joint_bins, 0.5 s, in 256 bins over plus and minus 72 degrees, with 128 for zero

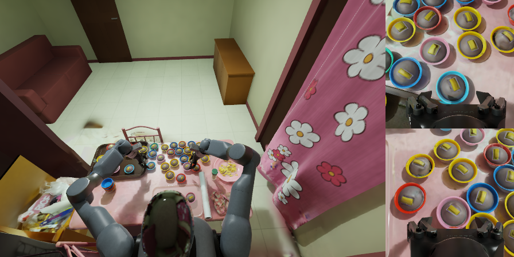R joints 48 70 -114 74 83 -12 -36, 573 -55 67, 7 41 -91, 99 -17 0, 81. L joints -22 -41 64 -64 -28 26 66, 599 278 71, 10 -33 -94, -95 -30 0, 85. Camera -81 -64 1206, 67 -2 -74, -5 -100 -2

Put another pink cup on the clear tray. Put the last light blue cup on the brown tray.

121 132 129 123 128 129 131 198 133 124 128 132 127 126 123 209
